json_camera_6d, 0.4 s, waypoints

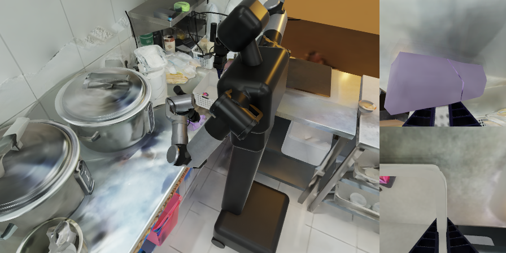R 182 -303 1511, -6 75 66, 45 -56 69, 11. L 15 -42 1366, 19 27 94, -86 -41 30, 18. Camera 995, 0 -68 -73
{"right": {"position": [0.182, -0.303, 1.511], "rotation": [-0.890, -0.339, 0.305, 0.452, -0.565, 0.691], "gripper": 0.011}, "left": {"position": [0.015, -0.042, 1.366], "rotation": [-0.466, 0.871, -0.156, -0.863, -0.409, 0.296], "gripper": 0.018}}

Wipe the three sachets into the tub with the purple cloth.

{"right": {"position": [0.177, -0.296, 1.523], "rotation": [-0.888, -0.341, 0.308, 0.455, -0.564, 0.689], "gripper": 0.000}, "left": {"position": [0.016, -0.042, 1.366], "rotation": [-0.466, 0.871, -0.156, -0.863, -0.409, 0.296], "gripper": 0.000}}
